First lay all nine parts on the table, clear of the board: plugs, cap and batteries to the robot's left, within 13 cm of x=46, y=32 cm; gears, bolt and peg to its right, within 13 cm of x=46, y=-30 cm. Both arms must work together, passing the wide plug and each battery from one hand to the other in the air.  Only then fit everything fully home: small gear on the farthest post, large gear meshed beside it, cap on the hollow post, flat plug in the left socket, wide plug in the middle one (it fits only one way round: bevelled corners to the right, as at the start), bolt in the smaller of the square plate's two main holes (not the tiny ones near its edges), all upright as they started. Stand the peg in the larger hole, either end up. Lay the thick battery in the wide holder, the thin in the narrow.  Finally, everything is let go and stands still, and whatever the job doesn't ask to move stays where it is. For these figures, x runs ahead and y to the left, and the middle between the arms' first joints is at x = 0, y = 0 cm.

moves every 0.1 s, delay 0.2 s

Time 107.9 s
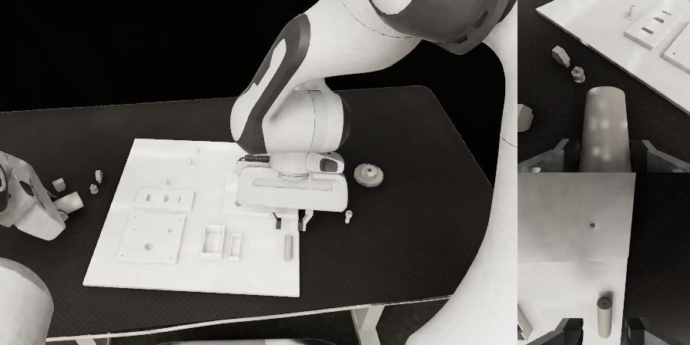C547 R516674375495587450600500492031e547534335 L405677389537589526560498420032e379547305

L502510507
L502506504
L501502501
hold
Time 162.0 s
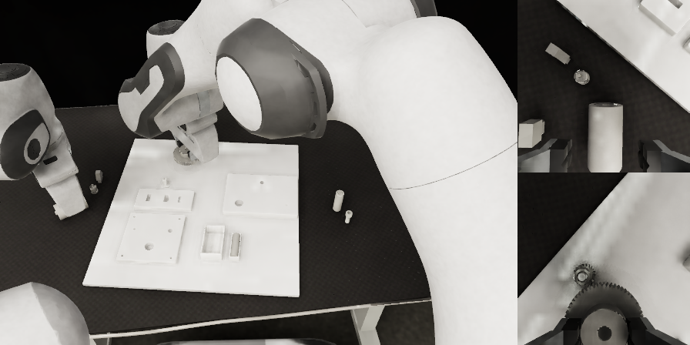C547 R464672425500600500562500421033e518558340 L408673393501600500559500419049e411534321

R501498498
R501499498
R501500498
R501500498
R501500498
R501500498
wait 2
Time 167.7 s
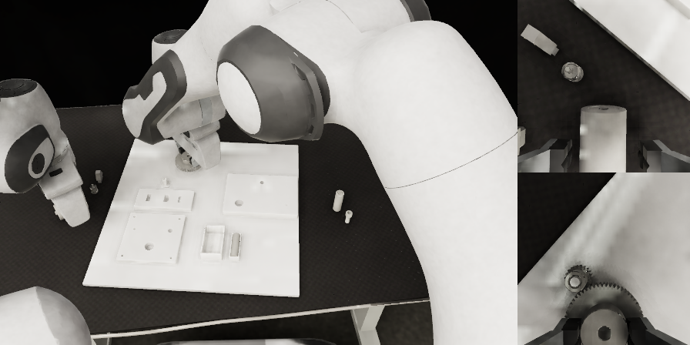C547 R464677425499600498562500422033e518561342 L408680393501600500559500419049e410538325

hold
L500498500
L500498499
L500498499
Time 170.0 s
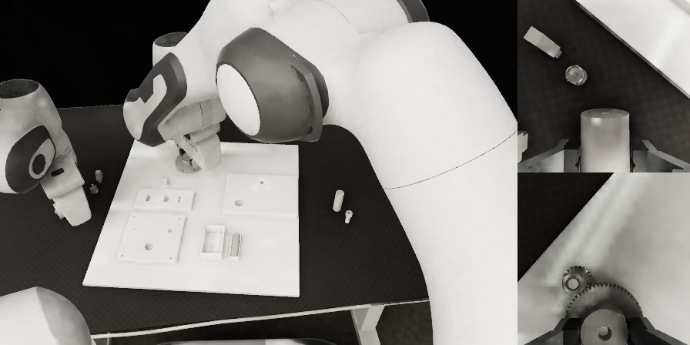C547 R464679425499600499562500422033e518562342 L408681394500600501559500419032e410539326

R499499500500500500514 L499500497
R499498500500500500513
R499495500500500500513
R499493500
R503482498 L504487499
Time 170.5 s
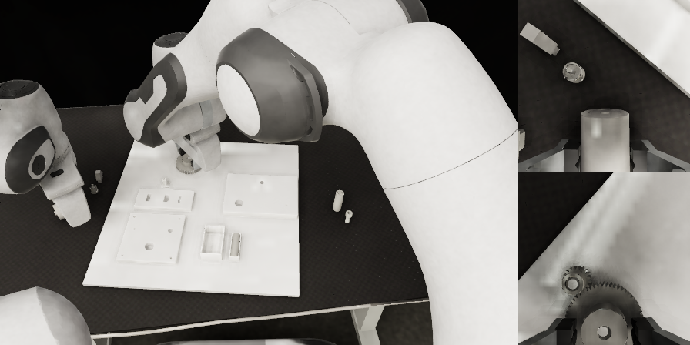C547 R464679425499600499562500422043e518562342 L408681393500600500559500419032e410539326

R507471496 L508475498500499500490
R521471489500496500500 L522474494500493500490
R535474481499493499500 L536477490500488499490
R548481474499490499500 L546483486500484498490
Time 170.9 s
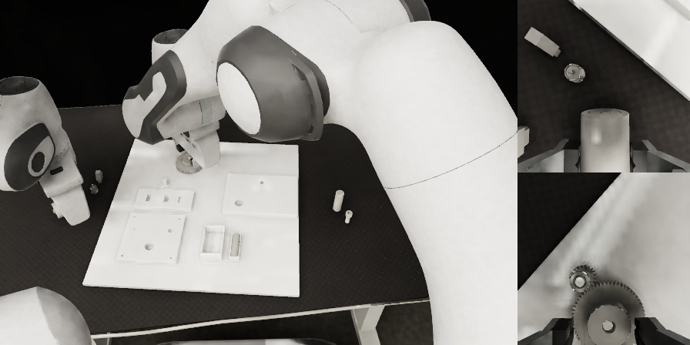C547 R463676426498600500563501422045e518560342 L409678393499600500559500419032e411537325

R554486471499490499500 L552490484500483498490
R554489469500490499500 L553493484501482498490
R553489468500490499500 L552494486501482498490
R539490472500492499500 L537495491502486498490
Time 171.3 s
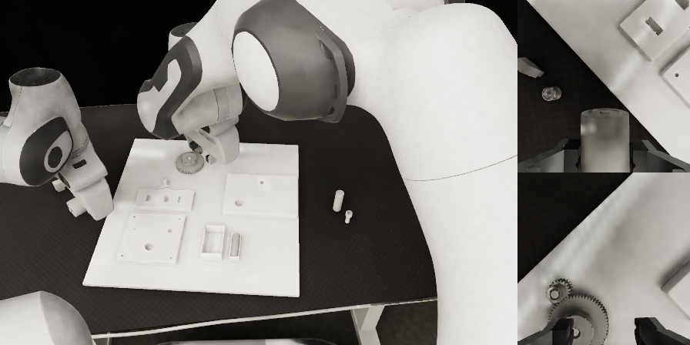C547 R474672422498600500570501428045e523553340 L420673389498600499569500428032e418532321

R538489472499492499495 L535495491502486498490
R538489472500491499495 L535495491502485498490
R543490471500490499500 L540495490502483498490
R536491475500492499500 L533496492502487498490
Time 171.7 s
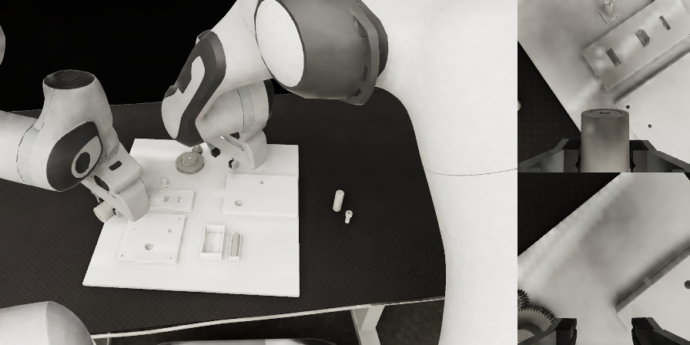C547 R485672417498600499575501434039e528546338 L434672385499600499579500439032e425529320

R539490474500491499500 L536495492502486499490
R540490473500490499500 L537495491502485499490
R544490471501489499500 L542495490502483498490
R536490475501492499500 L534495493502487498490
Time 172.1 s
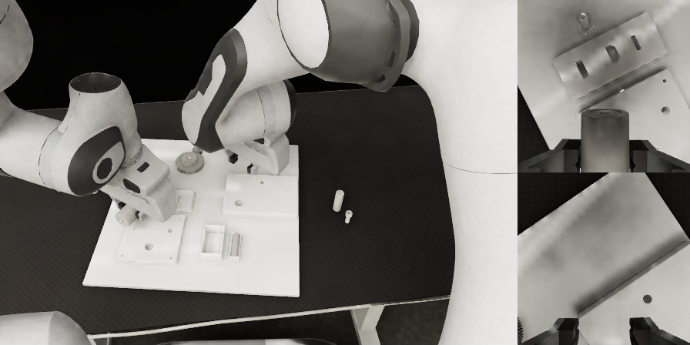C547 R495671412498600499581501441038e532541336 L444671382498600498587501450032e430528319

R538490474501491498500 L536495492502487498490
R539490473500490498500 L537495491502485498490
R543490471500489498500 L542495490502483498490
R535491475500492499500 L534496492502487498490
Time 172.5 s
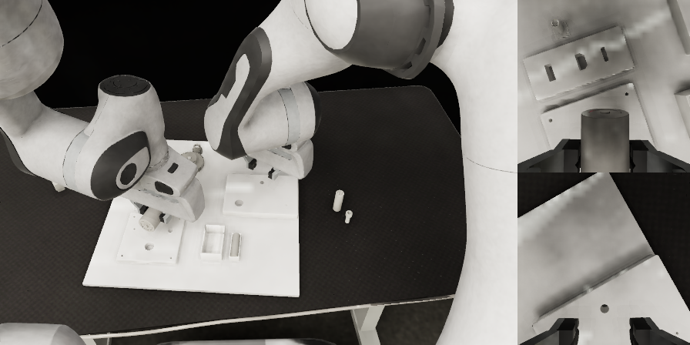C547 R505671408498600499585501448038e537537334 L456670379498600499592501462032e436526317

R536490474501491499496 L536495492502487498490
R538490473501490499500 L537495492502485498490
R542491470501489499500 L542495490502483498490
R534491474500491499505 L534496492501487498490
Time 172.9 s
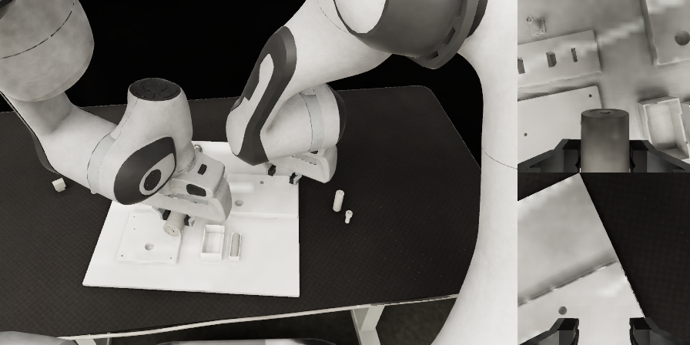C547 R515670403498600499589501455034e542533332 L467669375498600499597502475032e441525316

R536491473500491499500 L528501494501489498490
R538491472500490499500 L522506496501490498490
R542491470501489499500 L519510497501490498490
R545492469501488499500 L515513499501493498490
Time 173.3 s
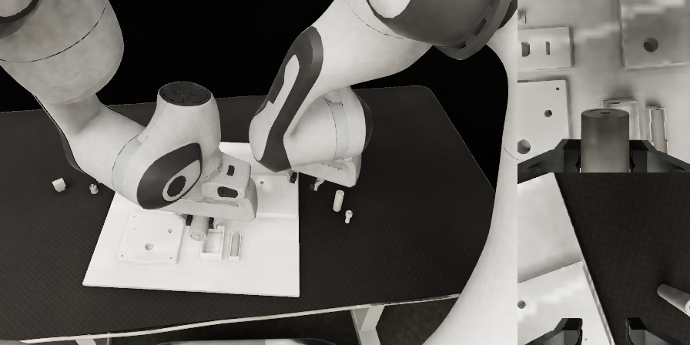C547 R525670399498600499593501463032e546530329 L477668372498600500599502487032e446525314

R542493469501489499500 L511515500500496498490
R537494471500490499500 L507517502500498497490
R529494474500491499500 L505518504500499497490
R521494478500493499500 L504518505
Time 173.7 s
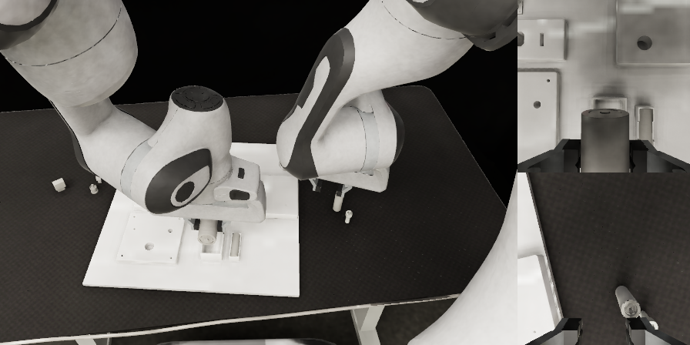C547 R538670393499600500596501472032e551528327 L480668371498600501600503493032e448525314

R514499482500494499500 L505516504
R509502485500496499500 L506514504
R506505486500497499500 L506512505
R506507488 L506512505
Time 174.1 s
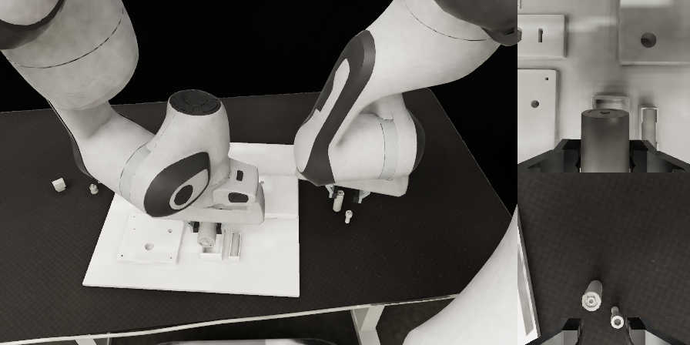C547 R544670390499600500597501478032e554527326 L480670371498600500600502494032e448526315

R506509489 L506511505
R506510490 L505511505
R506512490500497499500 L504509505
R505511491500497499500 L503505505
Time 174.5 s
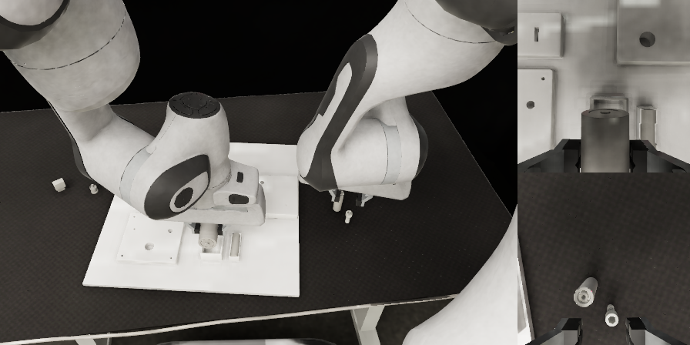C547 R545671388499600500598501478032e555527326 L480671371499600501600501494032e449527316

R504509491 L502502505
R503506491 L501499503
R503504492 L500497501
R503502492 L500497499
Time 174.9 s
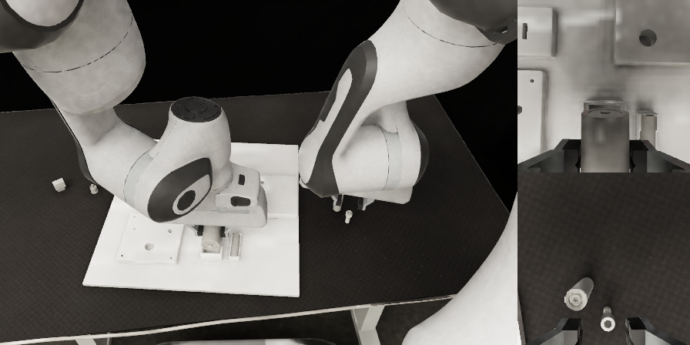C547 R546673388499600501598501479032e555528328 L481673372500600500600500494032e449528319

R503502492 L499497498
R502502493 L499498498
R501501495 L499498499
R500500497 L499498499
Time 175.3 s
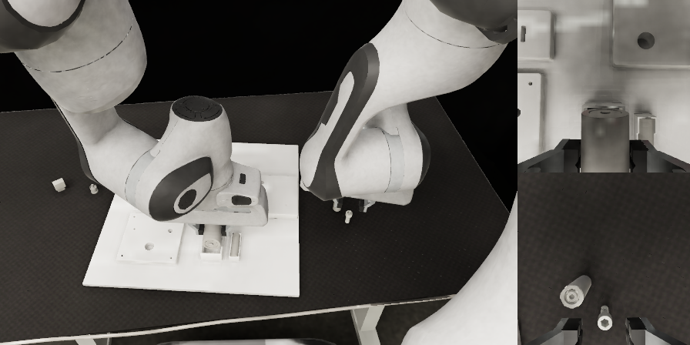C547 R547674387500600500598500481032e555528328 L482673372500600501600500494032e449529319

L498498499
L498498499
L499498499
L499498498
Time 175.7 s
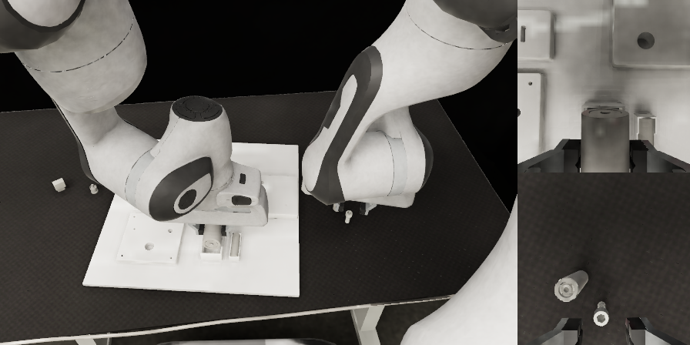C547 R547674386500600500598500482032e555528328 L482673372500600501600500494032e449529319

L499498498
L499498498
L499498499
L499498499
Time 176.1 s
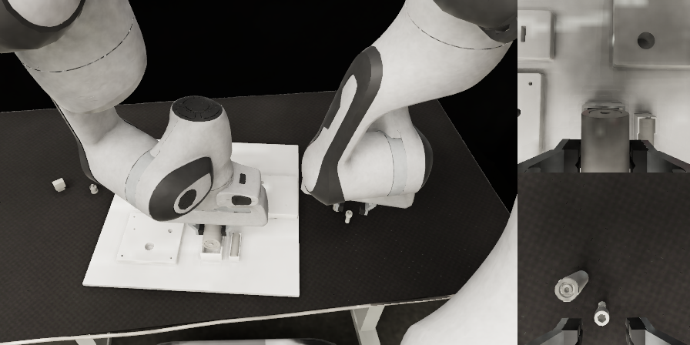C547 R547674386500600500598500481032e555528328 L482673372500600501600500494032e449528319

L499498499
L499498498
L499498498
L499498498
L499499499
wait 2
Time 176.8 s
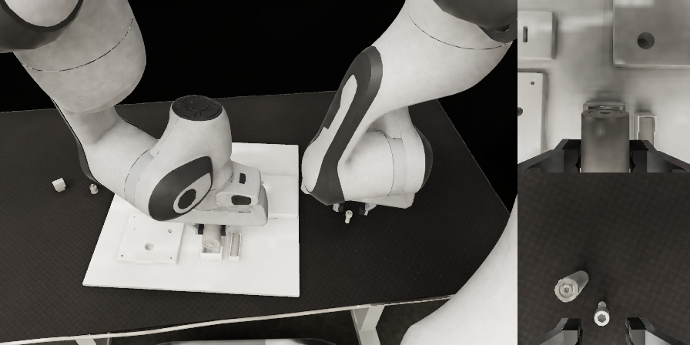C547 R547674386500600500598500481032e555528328 L481673372500600501600500494032e449528319

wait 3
L500502500
L500503500
L500504500
L500505500
L500505500
L501505501
L501506501
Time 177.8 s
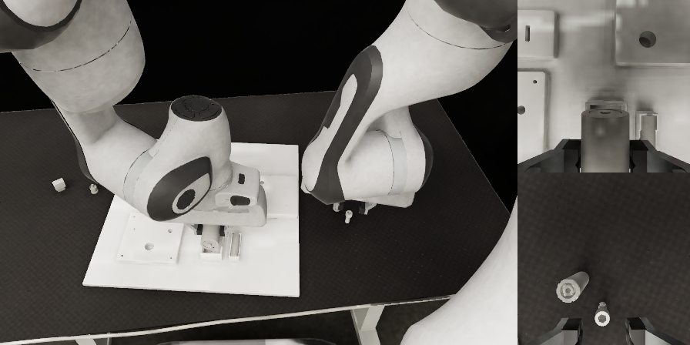C547 R547674386500600501598500481032e555528328 L481673372500600501600500493032e449528318

L502506501
L502506501
L502506501
L502507501
L502507501
L502507501
L503508501
L503507501
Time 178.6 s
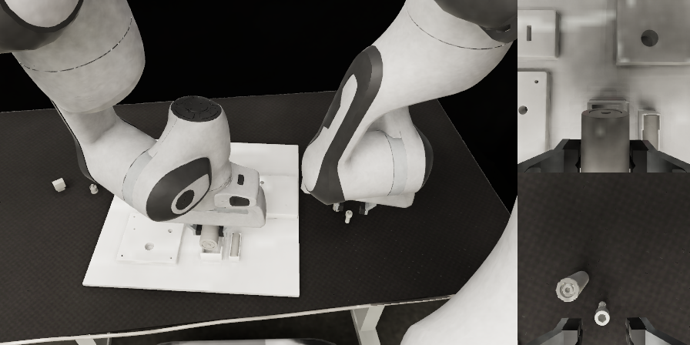C547 R547674386500600500598500481032e555528328 L480673371499600501600501493032e449528319

L503507502
L502505503
L502504504
R499504500 L502503504
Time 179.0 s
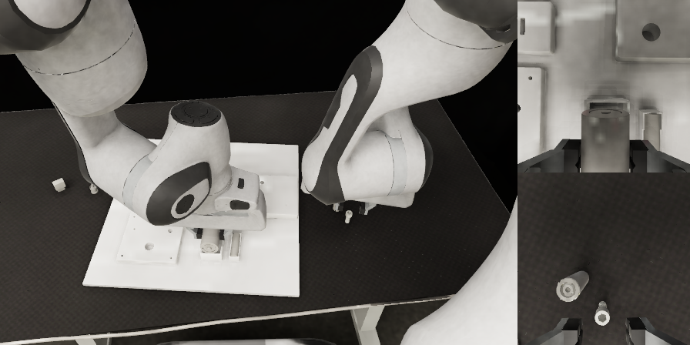C547 R547674386500600500598500481032e555528328 L481675371500600501600500493032e450529320

R499507500 L502503504
R499510500 L502503504
R499510501 L502502504
R500513502 L502503504
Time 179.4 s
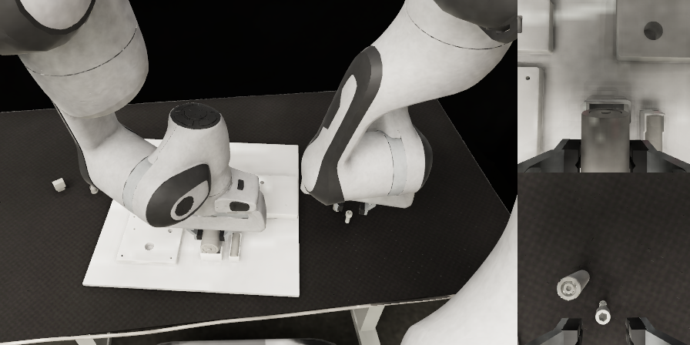C547 R547674386500600500598500481032e555528328 L481676371500600501600500493032e450530321

R500516502 L502503504
R500517503 L502504504
R500516504 L502504504
R499514505 L502504504
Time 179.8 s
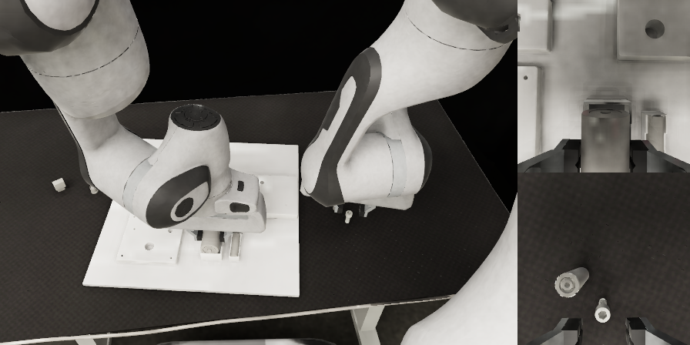C547 R547675385500600499598500481032e555528328 L481676371500600501600500493032e450530321

R499513506 L502503504
R499511507 L502502504
R499511507 L502502504
R499510507 L501501504
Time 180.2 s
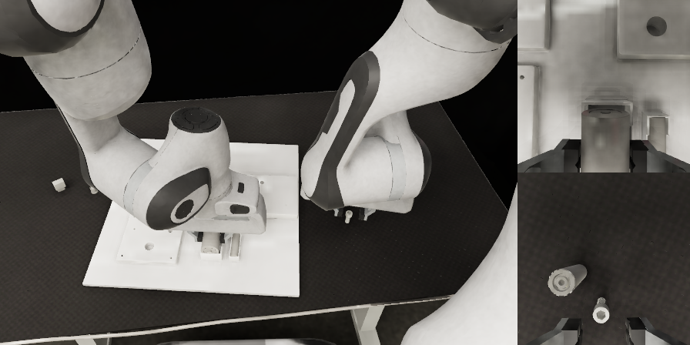C547 R547676384500600499598500481032e555529329 L481677371500600501600500493032e451531322

R499510507 L501500504
R499510507 L501500503
R499508506 L501500502
R499505505
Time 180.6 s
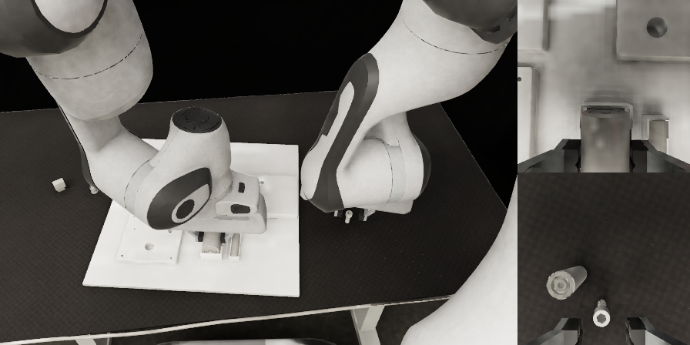C547 R547677385500600500598500481032e555530330 L481678372500600501600500494032e451531323

R500501503
R500498501
R500497500
R500497499
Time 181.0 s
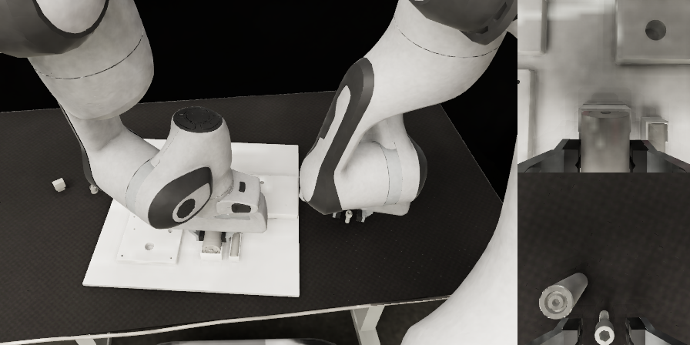C547 R546680386500600500598500481032e554532333 L481678372500600501600500494032e451531323

R500497499
R500497499
R501497499
R501497499
R501497499
R501497499
R501497499500500500468 L499498500500500500514
R501497498500500500468 L499497500500500500512
R501498498499500500481 L499494500500500500512
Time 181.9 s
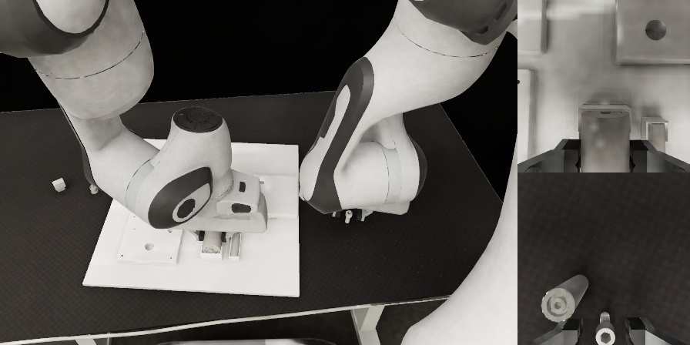C547 R546679386500600500598500481025e554532333 L481678372500600501600500494032e451531323

R501499497499500500489 L499492500
R501500496499500500489 L498479500
R501500497499500500489 L496466501
R497492497 L484466508
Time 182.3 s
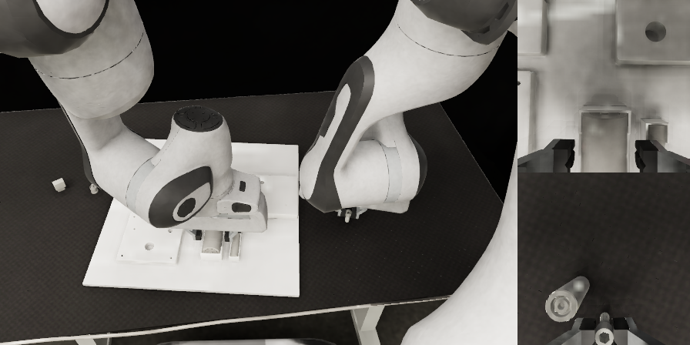C547 R546679387500600501598500481011e554531332 L481678372500600501600500494044e451531323

R493484497 L470470516501498499500
R490477498 L459478520
R475480497 L454488522500498499495
R463485495 L455494522499498499495
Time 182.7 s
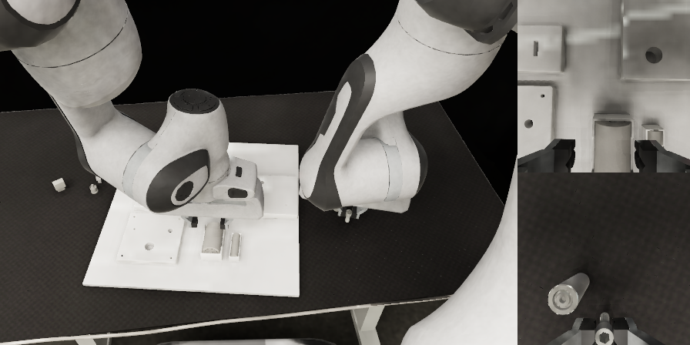C547 R546677386500600500598500481011e554530331 L478672376499600502600501494044e448528319

R453491493 L458497523498498498500
R463497494 L471499516
R463499495 L472501517499499498500
R462500497 L471505519499498498500
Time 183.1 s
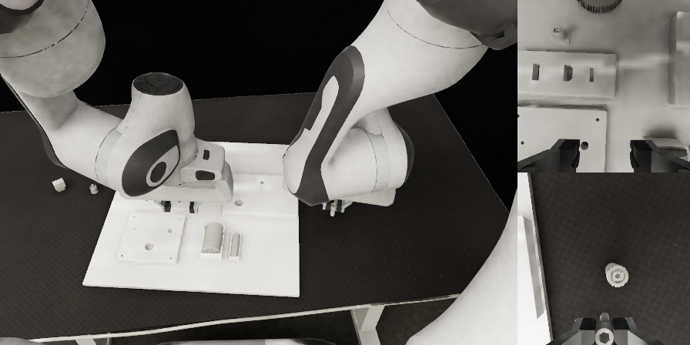C547 R534672385500600500598500481011e551527326 L463669384498600502600502497037e442528320

R457499498 L466506523498498498500
R465499501 L473506519498499497500
R462498502 L470507521498499497500
R460499503 L469507522499498497500
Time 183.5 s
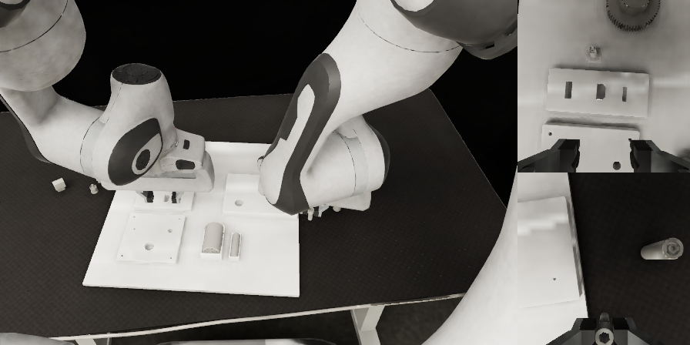C547 R525672382500600500598500481011e547527324 L455670389498600502600502499037e439529321

R454499503 L465507525499498497500
R463500504 L473506519499499497500
R460501503 L471506520499499497496
R458502503 L470506521499498497500
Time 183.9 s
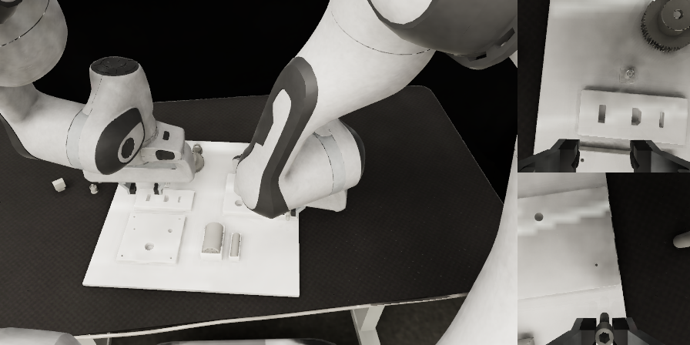C547 R514670381500600500598500481011e543527323 L446671396497600502600502501037e435531325

R452503503 L465506525499498497500
R461505504 L473505520499499497500
R459506504 L471505521499499497500
R457508504 L469506523499498496500
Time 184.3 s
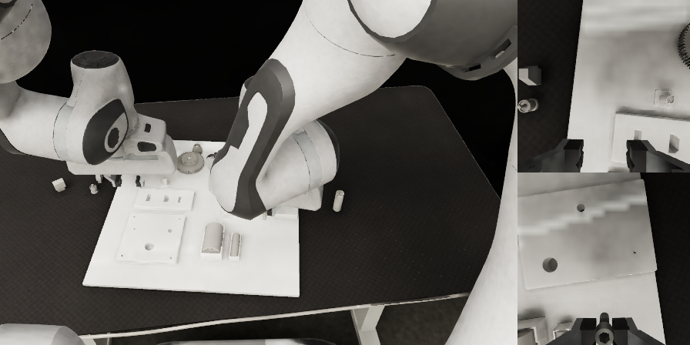C547 R501668380499600500598501481011e539527321 L435672403497600501600503503031e431534328

R451509505 L465506526499498496500
R460510505 L473505521499499496500
R458510505 L474505519499499496500
R456510505 L477505519500499496500
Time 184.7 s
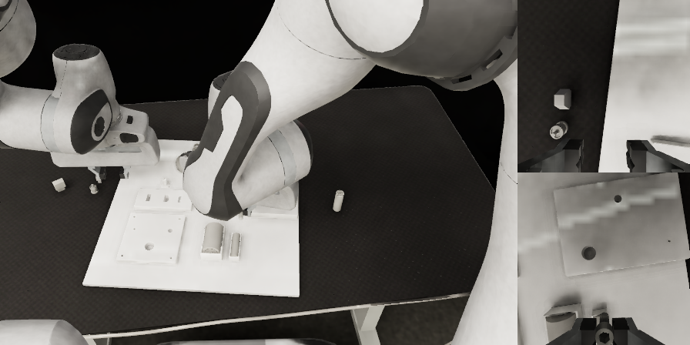C547 R490666379499600500598501481011e535528320 L425673409497600500600503505031e427537331

R450509505 L475505520500499496500
R459510505 L481503516500499496500
R457510504 L488503510500499496500
R458511504 L496502505500500496500
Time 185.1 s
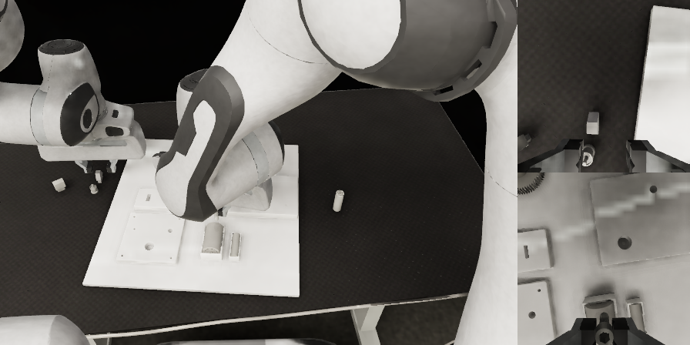C547 R479666378499600500598501480011e531530320 L418674414497600500600503507031e424540333

R457510505 L500501502500500496500
R459510505 L501499501500501496500
R464514505 L501498501500501496500
R471518506 L501498501500501497500
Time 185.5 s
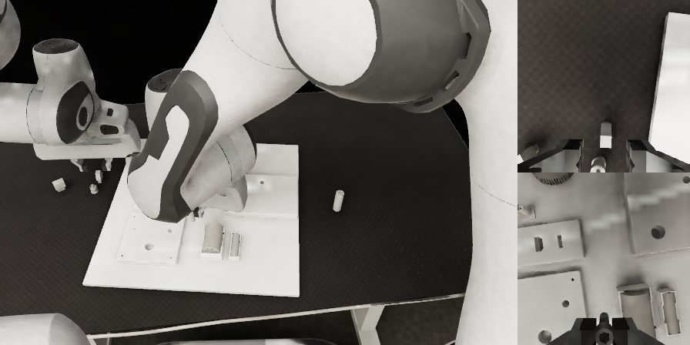C547 R469665377499600500598501481011e527532320 L417675415497600500600503507031e423542334

R476520506
R480521506
R482519506
R484516506
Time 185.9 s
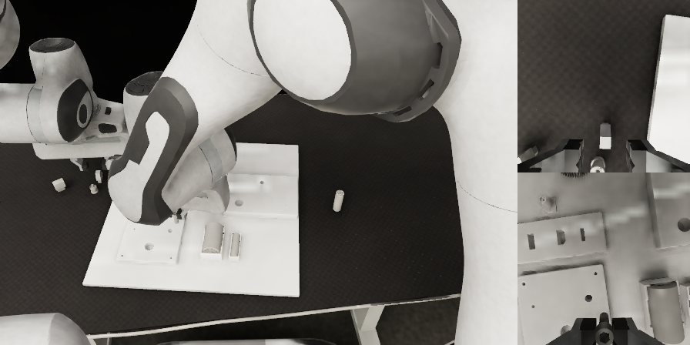C547 R464667376499600500598501481011e524534320 L417675415499600500600501507031e423542334

R487516506
R489518506
R491519505
R491518505
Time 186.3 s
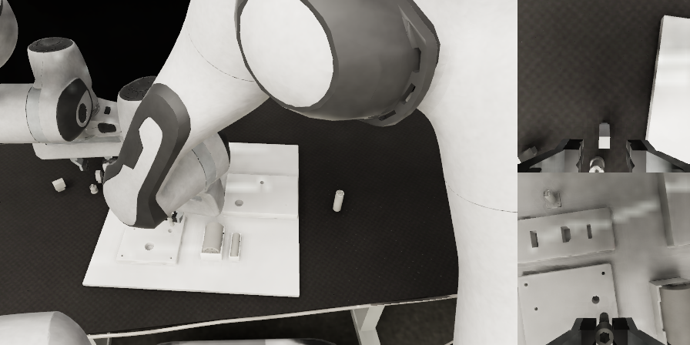C547 R462669377499600500598501481011e522536321 L417675415500600500600500507031e422542334

R491516506
R491514506
R490512506
R491511506
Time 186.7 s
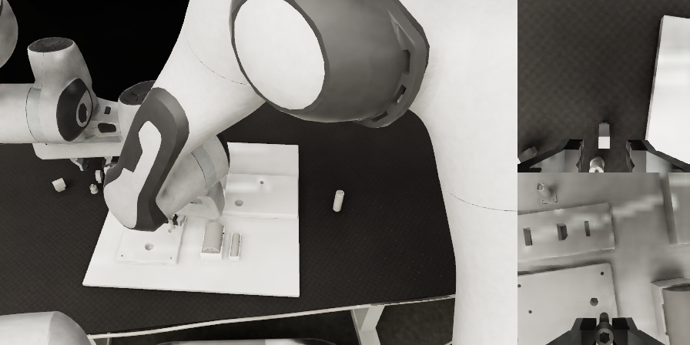C547 R462671376500600499598500480011e521537322 L417675415500600500600500507031e422542334

R491511506
R492510505
R493509504
R496505502
